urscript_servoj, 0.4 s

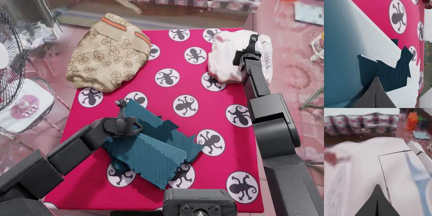R joints -57 12 25 -24 -29 -7 15, 758 -301 113, 88 -12 -46, -14 -99 -1, 0. L joints 28 -46 -52 101 98 20 -40, 399 145 65, 28 -67 -69, -13 -74 66, 0. Camera 85 44 849, 46 2 -89, 3 -100 -1
servoj([-0.9903, 0.2009, 0.4314, -0.4124, -0.5100, -0.1271, 0.2674]) # right
rq_move(255) # right
servoj([0.4843, -0.8000, -0.9151, 1.7654, 1.7028, 0.3471, -0.6970]) # left
rq_move(255) # left

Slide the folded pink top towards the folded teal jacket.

servoj([-0.9585, 0.2036, 0.4358, -0.4002, -0.5114, -0.1279, 0.2819]) # right
servoj([0.4786, -0.8537, -0.9113, 1.6675, 1.7073, 0.3103, -0.7272]) # left
